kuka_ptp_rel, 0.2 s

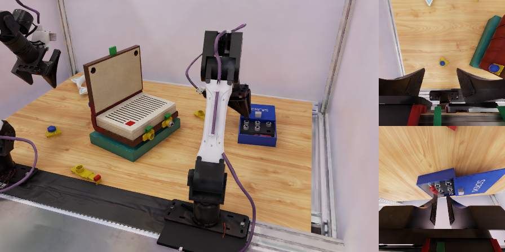R joints 7 131 115 -75 11 -75, 438 -321 79, 0 -20 -98, 99 -13 3, 25. L joints 7 62 60 -52 4 6, 257 327 186, 58 -1 -82, -1 -100 0, 89. Camera -556 -440 623, 81 26 -52, 30 -95 0

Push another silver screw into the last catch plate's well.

R: PTP_REL {A1 -0.37, A2 -0.19, A3 -1.36, A4 1.67, A5 0.12, A6 -0.19}
R: GRIP(24.5)
L: GRIP(89.7)
